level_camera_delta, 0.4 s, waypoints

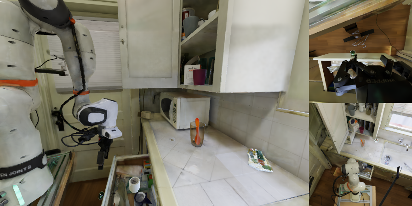R -274 422 535, -14 99 -10, -14 8 99, 87. Camera 384, 0 18 98, 100 1 0

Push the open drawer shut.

R483561515500488505500
